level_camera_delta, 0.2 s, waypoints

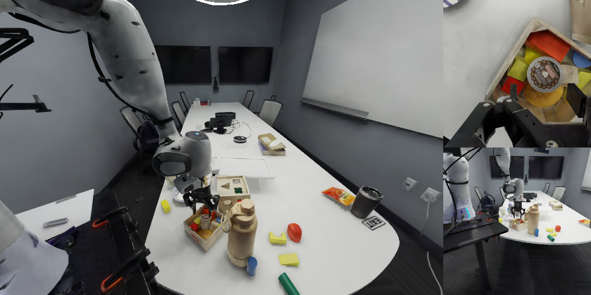R -85 500 392, -3 100 -1, 99 3 -14, 62. Camera 597, 0 45 89, 100 1 0

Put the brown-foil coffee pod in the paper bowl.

R509522503501499497501
